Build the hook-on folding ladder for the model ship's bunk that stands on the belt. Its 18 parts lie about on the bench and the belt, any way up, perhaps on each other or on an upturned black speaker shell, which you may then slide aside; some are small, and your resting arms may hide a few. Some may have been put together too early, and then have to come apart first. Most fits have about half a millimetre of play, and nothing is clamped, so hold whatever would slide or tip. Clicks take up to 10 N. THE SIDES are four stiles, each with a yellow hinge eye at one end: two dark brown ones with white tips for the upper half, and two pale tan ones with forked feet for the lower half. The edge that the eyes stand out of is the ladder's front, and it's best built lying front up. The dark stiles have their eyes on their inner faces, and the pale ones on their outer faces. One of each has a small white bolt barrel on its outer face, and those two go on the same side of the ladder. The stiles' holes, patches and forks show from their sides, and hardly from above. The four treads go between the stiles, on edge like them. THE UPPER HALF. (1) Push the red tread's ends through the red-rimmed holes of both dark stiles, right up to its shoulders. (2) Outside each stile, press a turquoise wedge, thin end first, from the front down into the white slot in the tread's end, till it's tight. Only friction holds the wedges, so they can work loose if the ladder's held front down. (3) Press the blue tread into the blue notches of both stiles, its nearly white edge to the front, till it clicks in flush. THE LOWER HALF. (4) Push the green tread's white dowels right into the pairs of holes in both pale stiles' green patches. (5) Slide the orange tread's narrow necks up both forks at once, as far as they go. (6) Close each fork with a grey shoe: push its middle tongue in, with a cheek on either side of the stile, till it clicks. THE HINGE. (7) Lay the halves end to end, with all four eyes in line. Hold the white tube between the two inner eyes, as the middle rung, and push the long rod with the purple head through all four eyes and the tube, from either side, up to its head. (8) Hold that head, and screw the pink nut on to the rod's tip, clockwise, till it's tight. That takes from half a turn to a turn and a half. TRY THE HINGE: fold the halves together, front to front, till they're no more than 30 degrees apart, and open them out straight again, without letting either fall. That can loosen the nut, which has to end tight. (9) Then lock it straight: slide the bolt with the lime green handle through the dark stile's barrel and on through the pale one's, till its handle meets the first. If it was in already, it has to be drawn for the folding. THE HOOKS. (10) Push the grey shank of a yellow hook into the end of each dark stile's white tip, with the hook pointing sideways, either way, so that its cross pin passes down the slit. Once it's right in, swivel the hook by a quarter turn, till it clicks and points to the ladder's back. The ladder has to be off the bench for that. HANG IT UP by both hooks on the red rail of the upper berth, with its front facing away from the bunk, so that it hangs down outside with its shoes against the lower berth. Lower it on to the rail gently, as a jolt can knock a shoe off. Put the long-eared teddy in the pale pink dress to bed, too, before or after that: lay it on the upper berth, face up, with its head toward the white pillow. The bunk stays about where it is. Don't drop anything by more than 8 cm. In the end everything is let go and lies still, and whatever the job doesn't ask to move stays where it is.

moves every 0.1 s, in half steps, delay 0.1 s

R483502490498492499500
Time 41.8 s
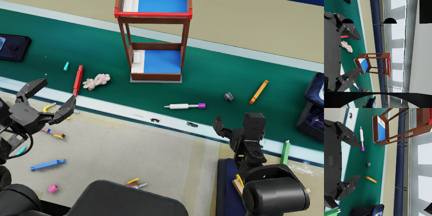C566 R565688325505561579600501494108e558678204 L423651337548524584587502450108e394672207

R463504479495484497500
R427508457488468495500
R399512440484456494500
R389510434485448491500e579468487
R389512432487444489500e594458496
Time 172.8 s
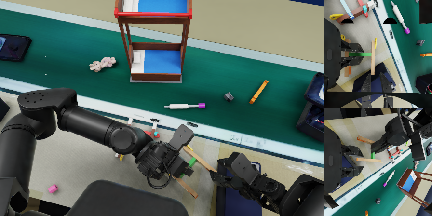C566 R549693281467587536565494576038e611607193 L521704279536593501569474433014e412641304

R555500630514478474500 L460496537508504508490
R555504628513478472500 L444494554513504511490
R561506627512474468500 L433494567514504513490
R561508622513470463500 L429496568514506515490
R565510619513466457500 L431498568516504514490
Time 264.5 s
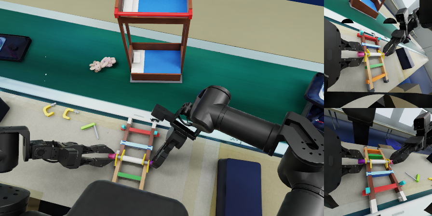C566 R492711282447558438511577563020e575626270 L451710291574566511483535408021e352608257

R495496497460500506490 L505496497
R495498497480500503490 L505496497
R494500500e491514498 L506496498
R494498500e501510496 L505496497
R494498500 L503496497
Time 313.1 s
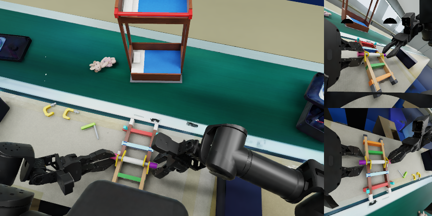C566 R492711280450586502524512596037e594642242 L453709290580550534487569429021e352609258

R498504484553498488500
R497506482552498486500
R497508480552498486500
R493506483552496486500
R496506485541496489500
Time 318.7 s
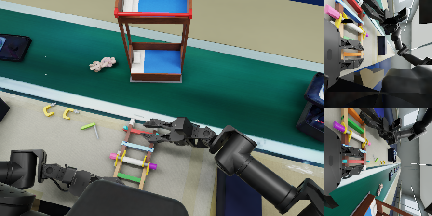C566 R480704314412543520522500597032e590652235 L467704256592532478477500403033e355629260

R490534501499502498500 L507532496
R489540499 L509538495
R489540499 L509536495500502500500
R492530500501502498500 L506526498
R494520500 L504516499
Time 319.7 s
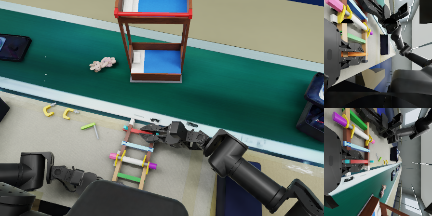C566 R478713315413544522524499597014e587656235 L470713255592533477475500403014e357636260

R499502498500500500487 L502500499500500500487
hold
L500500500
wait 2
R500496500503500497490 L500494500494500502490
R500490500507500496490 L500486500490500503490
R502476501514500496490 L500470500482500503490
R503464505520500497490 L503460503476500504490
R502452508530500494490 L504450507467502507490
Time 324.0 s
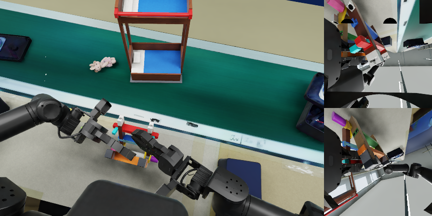C566 R475679305423518561510408539014e598649221 L476677282584504446495401484014e364636274

R504520524473500507490 L489516457533500493490
R505526526465500509490 L487522450541500489490
R505528528465500507490 L487524443543502489490
R505530526465500507490 L487528443543502489490
R504532524465500509490 L488532447541500489490
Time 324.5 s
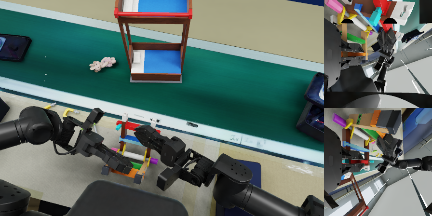C566 R477686311421529554516425564014e597649224 L473682271585517450486415448014e358628267

R504536522463500510490 L489536451541500489490
R503538520463500510490 L490540453541500489490
R503538518465500509490 L491542457541500489490
R502542514463500510490 L492546461541500489490
R501542512463500510490 L491548467541500489490
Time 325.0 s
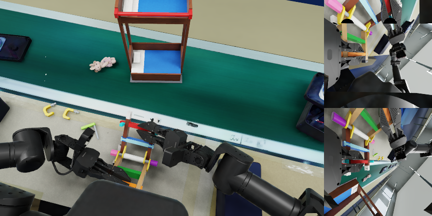C566 R478696315418539543522452585014e594651228 L471693261587527458478445419014e355625262

R500542508463500510490 L493550473541500489490
R499544504463500510490 L494552477541498489490
R499548502463500508490 L495554481541498489490
R498550499463500508490 L496556485541498489490
R497542497469500508490e474524505 L497550490535498491490
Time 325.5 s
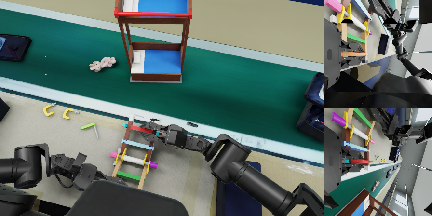C566 R478707316415544529525485596014e590654232 L470706256590532471475484405014e356631259

R497540495475500507490e476522502 L497544495527500493490
R497528495483500505490 L497530497517500495490
R497518495490500503490 L498520501510498497490e502516485
R497510495494500502490 L499512498e500510485
R497510495494500502490 L499508498504500499490
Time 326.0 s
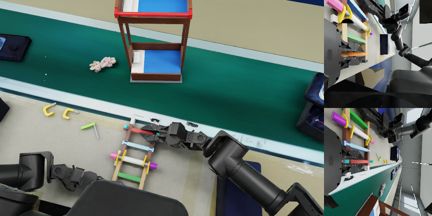C566 R478712315413544524525497597014e586657233 L470713255592532476475499403014e357637257

R497508495 L499504498
R497506497
R499504496
R499504496
R499504496
R499506496
R499504496
R499504496
R499504496
R499504496
R499504496
R499504498
hold
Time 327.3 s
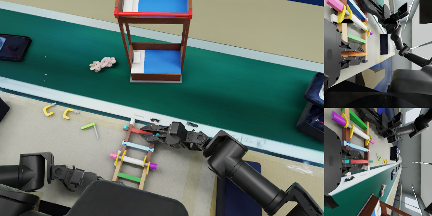C566 R478713315413544523525499597014e586658233 L470713255592532476475500403014e357638256

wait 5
R499502498500498500514 L498500501501500502514
R499502498500498500513 L498500501501500502513
R499502498500500500511 L500500500500500500511
R501496502500500500505
R501496502
R501496504
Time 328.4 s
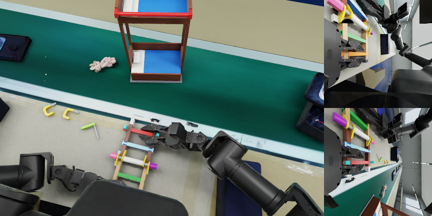C566 R478714314413544522524500597026e586658233 L470714255591533476474500403026e357637256

R501496504
hold
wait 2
R504482499 L494478502
R510464497 L488460503
R521434484500502494500 L477434523502500508500
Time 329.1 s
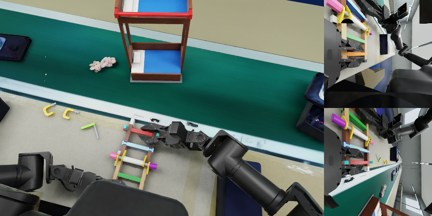C566 R478710314413544521524500597026e589655232 L468710255591533476475500403026e356630258

R529416468501502487500 L470412543502500516500
R533422431502500477508 L461426579508502531508
R540444402501500467508 L456448599511504543508
R541480383500500461512 L452480616512502546512
R541506382499500459508 L453506620513504548509
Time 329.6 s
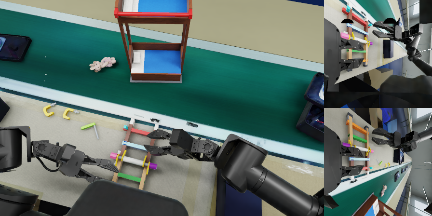C566 R488697296427564524526495596035e600643226 L457697275577560477475496403034e353607262

R533544398498500468505e511492470 L461542603513502540506
R523568422500498475500e501514471 L473562586512500528500e502558514
R513552455498500486500 L485544543504500514500
R501516479 L496512518
L499500504
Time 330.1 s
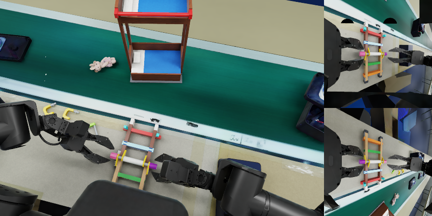C566 R493706280440576522525491597040e603641221 L451706291562576480475496403040e354609263

hold
hold
R501508502 L500506500
R499514502 L502512499
R493524504 L508524498
R487532506 L510532497502498499500
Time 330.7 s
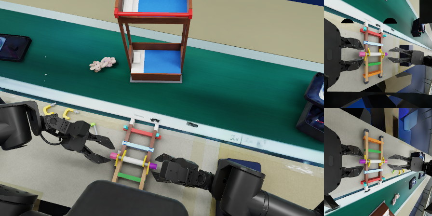C566 R493709281440577523525490596040e602642222 L451708291561577481474496403040e354612263

R488530501 L509526495
R491522498 L505518497
R496510499498500501471 L502510499500500500471
R498502499500500500471 L500504500501500502471
R498500499501500502479 L499502498501500502478
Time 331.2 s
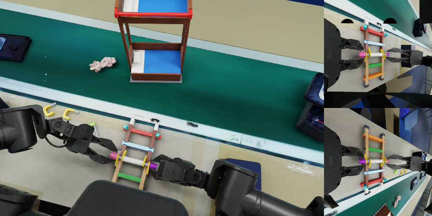C566 R491713281440577523525491596020e600645222 L452712291561577482475497403021e354616263

R499502498500500500492 L501500498500500500490
R499500498500500500491 L501500498500500500490
R500500500500500500491 L500500500500500500490
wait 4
R501500502488498503490 L499500496510500497490
R501500504479498506490 L498500494519500495490
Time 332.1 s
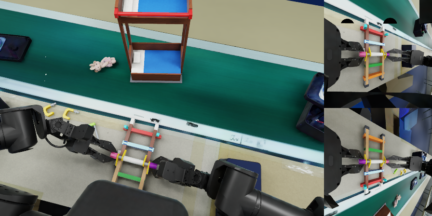C566 R491713281439577520525494597020e600645223 L453712291562577484475500403022e354615263

R499500502477500506490 L501500496521500494490
R499500498477502506490 L502500499519500495490
R499500498486502504490 L502500499510500497490
hold
hold
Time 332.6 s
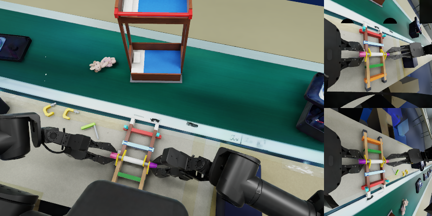C566 R491713281436576510525508597020e599645227 L453712291564576495476514404022e353609263

hold
R501502504485500504490 L498500494514502496490
R503502510471500508490 L497502490525502493490
R503502510457500511490 L499502490535500491490
R502504506449500511490 L500502494543500489490
R501500502457502509490 L499500498536500488490
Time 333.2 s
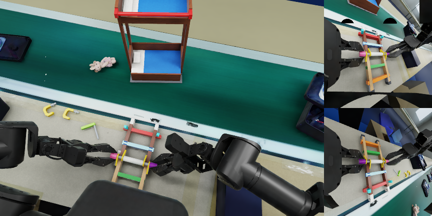C566 R491713280430570486521539590020e596646232 L453712292569570515477541412023e353606263

R499498496465502507490 L501496502528500490490
R499500498483502505490 L500498500514500496490
hold
hold
hold
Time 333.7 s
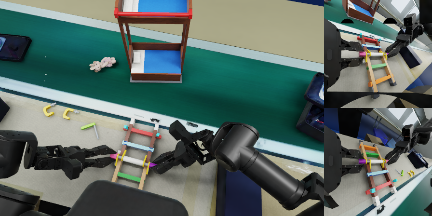C566 R491713279428565477521553582020e592648237 L453712292572565523479552417022e353605262

R501502504485500504490
R502504508469500508490
R501500504463500508490
R499498498465500507490
R500498500480500503490
R500500500494500502490
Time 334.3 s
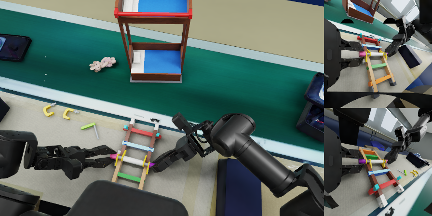C566 R491712279424552461516573566021e588649243 L453712292572566523479552417023e353605262

hold
hold
hold
hold
L501500502500500500514
L501500502500500500512
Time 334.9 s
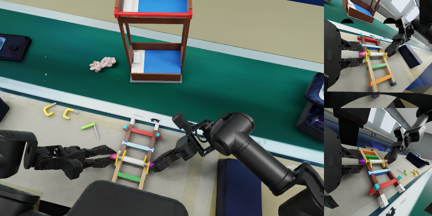C566 R491712279424551461516574565021e587649244 L453712292572566523479552417024e353604262

L501500502500500500509
hold
L487488497
L473476493
L450468499494492508500
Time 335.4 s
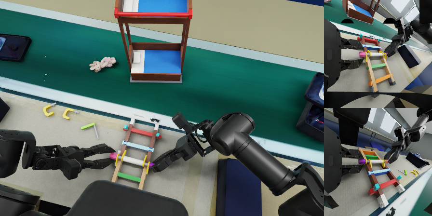C566 R490712279424551461516574565021e587649244 L450709291572565523479552417033e354599262

L436464509487482514500
L432476541477466529500
L434492565468452542500
L442490578468448544505
L445488581468450542505
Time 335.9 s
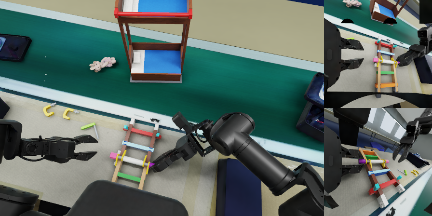C566 R491712279424551461516574565021e587649244 L431706302540589524501525403034e358584263

L451488581471454539500
L477486560485472523500
L485492552488480518500e508544545
L473496538483474521500e517536556
L468508544481470524500
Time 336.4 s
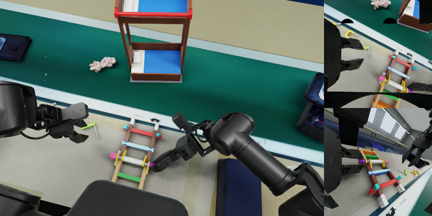C566 R491712279424551461516574565021e587649244 L421705315510599511527508404037e360591271

L469520548481470524500
L479518530490484515500
L491508513497496505500
hold
hold
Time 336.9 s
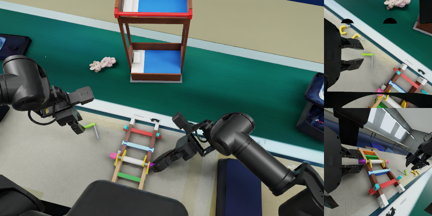C566 R491712279424551461516574565021e587649244 L417708321499600504539504408037e367591283

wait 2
L500508500
L500516500
L498534501
L499546502501502502500
L498540499
